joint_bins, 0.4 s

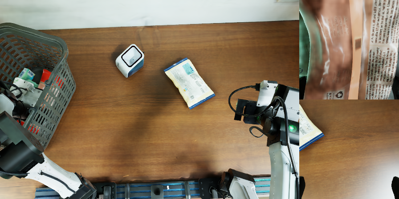R joints -20 56 54 -54 -3 -9, 245 -325 214, 54 -13 -83, -17 -99 4, 97. L joints 38 113 75 -45 7 58, 310 474 45, 16 -3 -99, -33 -94 -3, 96. Camera 15 30 919, 36 -2 -93, -5 -100 0

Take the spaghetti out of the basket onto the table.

128 128 128 128 128 128 255 128 128 128 128 129 128 144
